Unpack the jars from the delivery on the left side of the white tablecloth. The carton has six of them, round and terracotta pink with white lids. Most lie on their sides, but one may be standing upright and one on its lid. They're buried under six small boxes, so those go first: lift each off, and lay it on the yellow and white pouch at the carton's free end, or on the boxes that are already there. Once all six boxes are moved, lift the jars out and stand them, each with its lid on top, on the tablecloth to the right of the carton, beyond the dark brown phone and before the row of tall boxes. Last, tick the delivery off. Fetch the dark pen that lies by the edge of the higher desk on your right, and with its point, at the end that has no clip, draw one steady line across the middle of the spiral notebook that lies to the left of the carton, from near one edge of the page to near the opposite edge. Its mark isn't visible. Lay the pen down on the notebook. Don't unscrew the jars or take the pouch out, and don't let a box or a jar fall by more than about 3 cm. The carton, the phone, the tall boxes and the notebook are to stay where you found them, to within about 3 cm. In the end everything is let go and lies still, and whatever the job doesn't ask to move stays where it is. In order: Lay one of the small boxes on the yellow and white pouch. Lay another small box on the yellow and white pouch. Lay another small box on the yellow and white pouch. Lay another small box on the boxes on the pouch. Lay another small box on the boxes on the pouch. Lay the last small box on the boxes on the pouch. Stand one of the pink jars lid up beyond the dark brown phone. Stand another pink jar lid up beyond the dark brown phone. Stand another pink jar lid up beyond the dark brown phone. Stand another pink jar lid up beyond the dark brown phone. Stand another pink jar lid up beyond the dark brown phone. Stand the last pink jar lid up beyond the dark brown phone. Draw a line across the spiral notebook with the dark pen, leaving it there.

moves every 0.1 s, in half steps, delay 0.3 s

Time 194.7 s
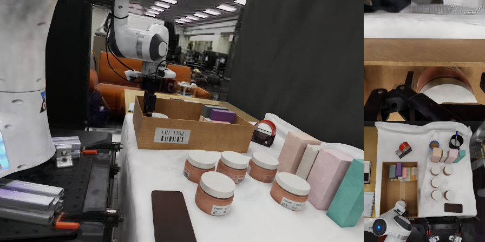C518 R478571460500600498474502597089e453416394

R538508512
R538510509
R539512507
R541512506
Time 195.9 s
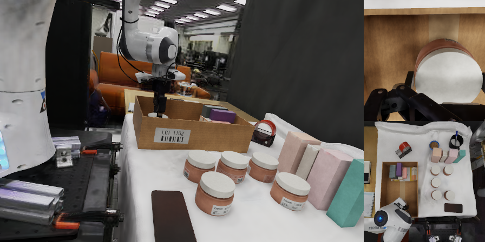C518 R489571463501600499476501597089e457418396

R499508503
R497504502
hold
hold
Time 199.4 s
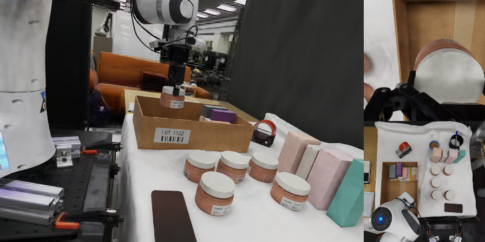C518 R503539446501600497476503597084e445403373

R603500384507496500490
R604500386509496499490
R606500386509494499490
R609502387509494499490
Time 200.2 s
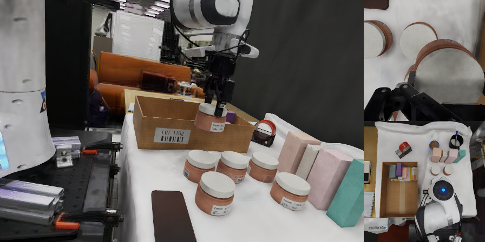C518 R533540404499600496476503597084e451403364

R628520392505494501490
R622550400505496501490
R613578408504496502490
R584624442504496502490
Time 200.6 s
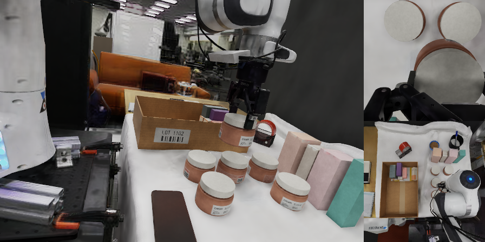C518 R549540385500600497476503597084e458405361

R562658474505494501490
R541662498506494499490
R531652512506496499490
R523616514506496499490
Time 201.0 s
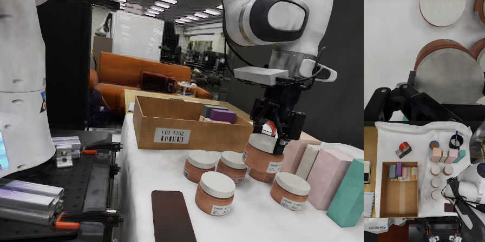C518 R562549370499600497476503597084e470411361

R519586512508496498490
R520548509507498496490
R519524507507498496490
R519510507507498496490
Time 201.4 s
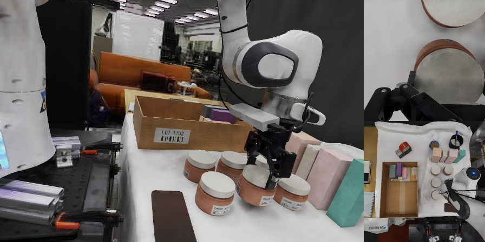C518 R563569369498600496475503597084e482421364

R517506508507498496490
R515506510507498496490
R514508508508498498490
R510508505506498499490
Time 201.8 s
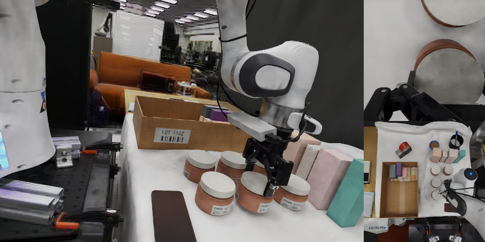C518 R563574369498600496475503597084e485424365

R508508502
R505508501
R504506502
R500502504
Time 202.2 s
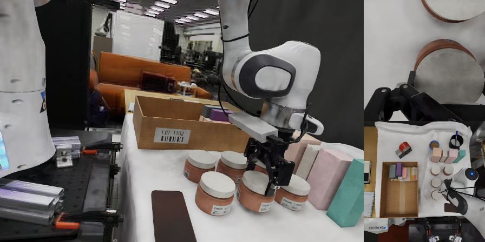C518 R565574370499600499474501597084e486424364

hold
hold
hold
hold
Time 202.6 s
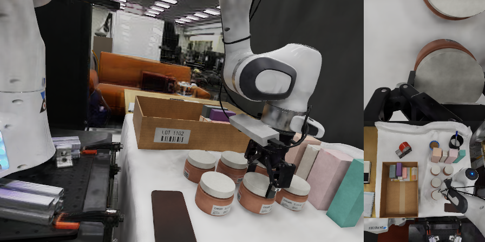C518 R565575370499600499474500597084e486425364

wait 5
R499498498500500500514
R499498498500500500505
R499498498500500500505
hold
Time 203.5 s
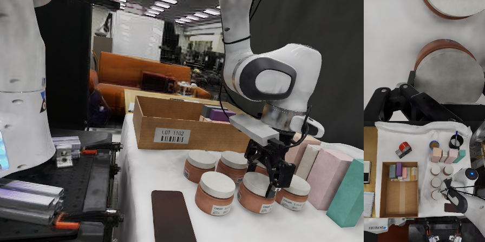C518 R565575370499600499474500597084e486425364

R496500498
R496500498
R495500499
R495500499
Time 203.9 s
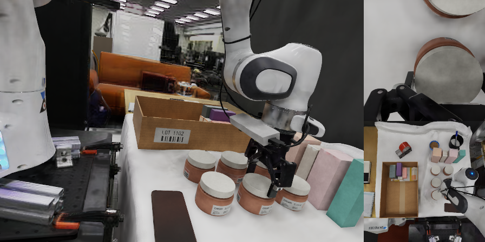C518 R566575370499600499474500597089e486425364

R495500499
R495500499
R495500499
R491472496
R486442497
R484406486
R481380476
R496394428498502501500
R511418383498504501500
R525448349498504501460
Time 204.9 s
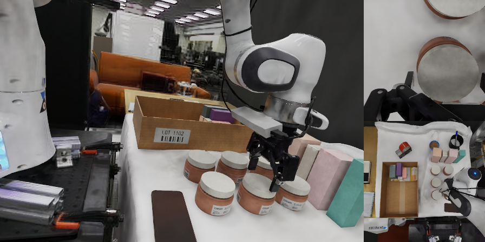C518 R565568369500600500475500597089e483421362

R536468331499504503460
R544476330499506503460
R554476339499506503463
R563478345499504503472
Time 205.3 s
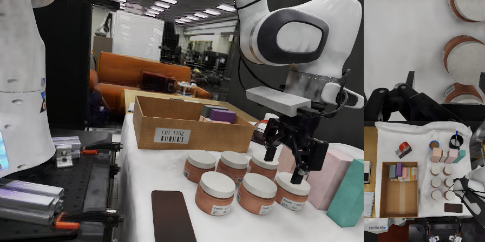C518 R567555353501600500477500597082e476415356

R568482346501504502481
R572488344501504502491
R572492342500506504500
R573494339500506504500
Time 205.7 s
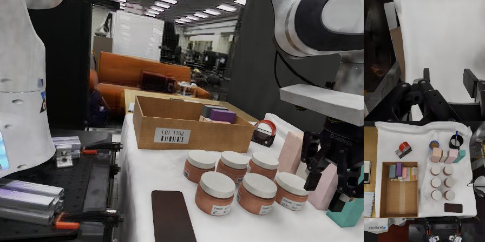C518 R572548327501600499481501598045e477415348

R576496337
R578496336499504503500
R579496333499504503500
R577506341501506502500
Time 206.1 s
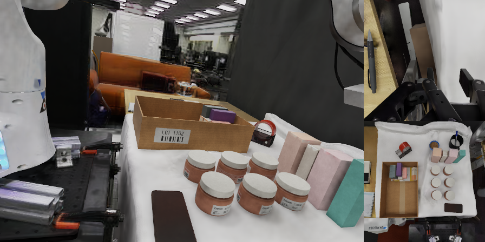C518 R578544305500600500484500599040e480419341

R575516349
R563546392499504503500
R552572431
R540570469
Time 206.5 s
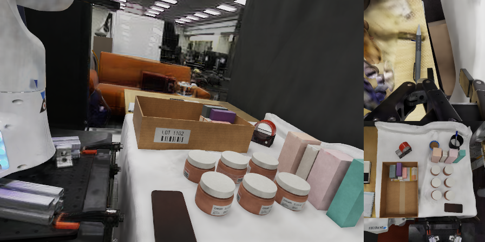C518 R586539278501600500488500599040e487428331

R532554490
R526532496
R522518498
R518512499
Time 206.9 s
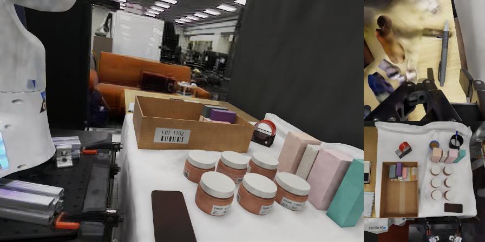C518 R590545267500600500490500599040e492438325

R515512498
R511512498
R506508499
R502504499
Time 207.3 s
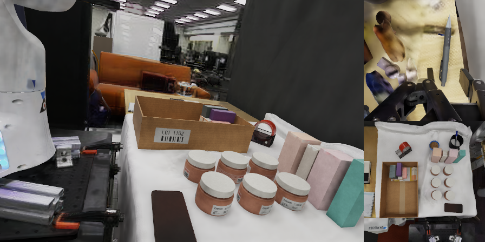C518 R592547267499600499489500599040e494441325

hold
R497496499
R497496499
R497498502
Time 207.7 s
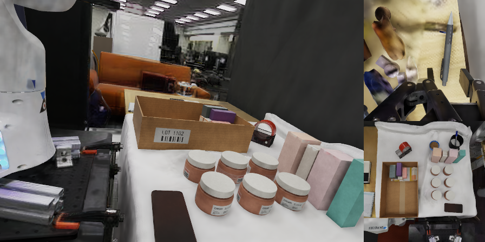C518 R593548267499600499488501599040e495443324

R498498504
R498498504
R497498502
R497498502
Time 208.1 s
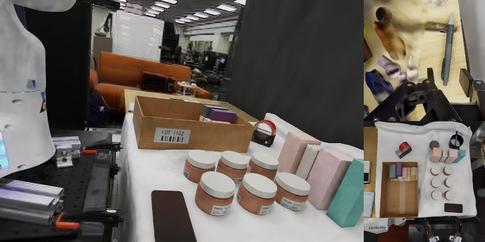C518 R593548266499600500489500599040e495443324

R496498500
R495514503
R494532506
R492548507500502500500
R494560506
R498566504
R499568503
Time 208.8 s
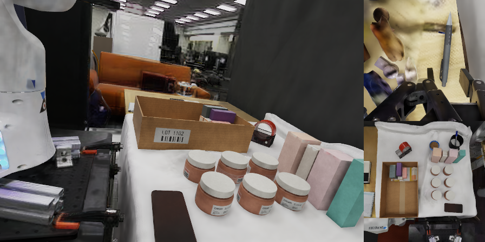C518 R593550267499600500489500599040e495443324

R499564503
R501558502
R499552503
R498546501
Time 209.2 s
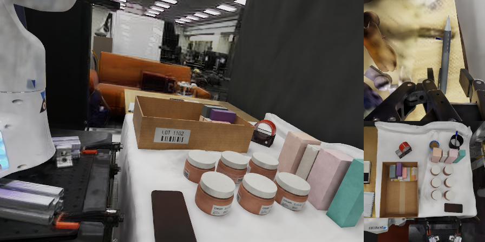C518 R591558269498600501490499599040e496446324

R497544502
R496542500
R497532499
R501522497
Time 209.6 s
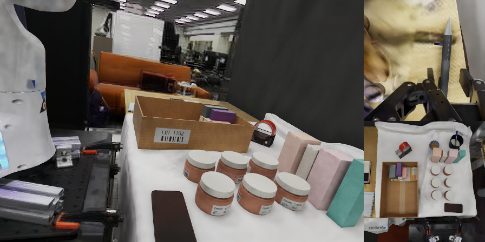C518 R590565269498600501490499600040e497448323

R505512497
R505508497
R505508497
R505508497
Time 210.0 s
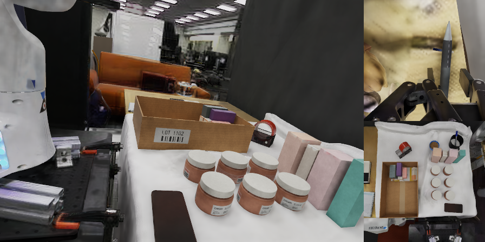C518 R589568270497600501490499600040e497449323

R503508498
R502506499
R502504499
hold
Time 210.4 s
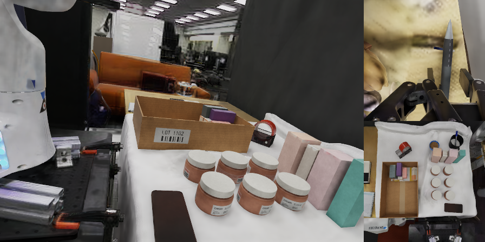C518 R590569270499600500491500600040e497449323

hold
hold
hold
R500498500500500500460
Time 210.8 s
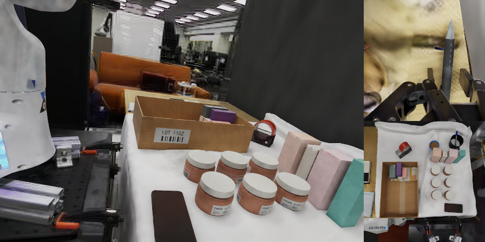C518 R590569270499600500491500600040e497449323

R500494500500500500460
R500494500500500500462
R500494500500500500472
R500494500500500500481
R500494500500500500488
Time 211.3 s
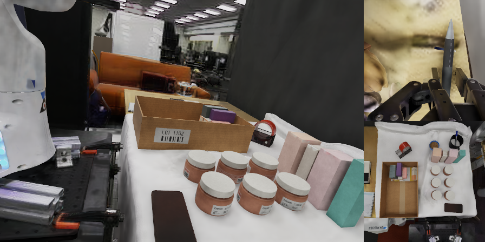C518 R590569270500600500491500600024e497449323

R499464498500500500489
R499432498500500500489
R493386511
R485354525499498503490
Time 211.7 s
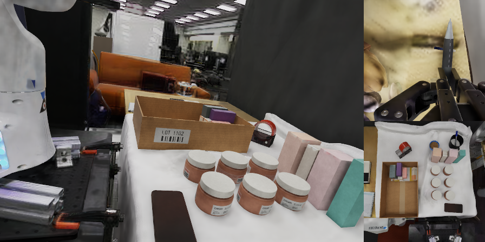C518 R590569270500600500491500600012e497449324

R467348565498496504490
R450356598496494505490
R433396637493494504490
R421430658493494504490
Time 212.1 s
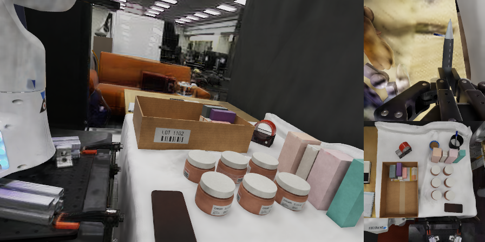C518 R593556270503600500491500600012e494442325

R414458667490496503490
R414474667489496502490
R414478662488496500490
R419478659489496497490
